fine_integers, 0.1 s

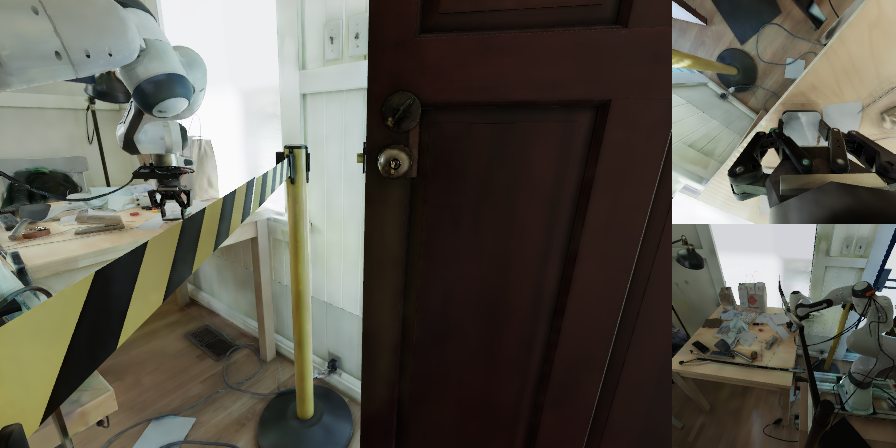R 530 385 34, -1 0 -100, -63 78 1, 63. Camera -12 -705 325, 77 57 -28, 59 -81 -1
52987,38545,3436,10428,-29508,-31,6260

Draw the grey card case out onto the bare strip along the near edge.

48192,38516,3928,9165,-30092,8,2268
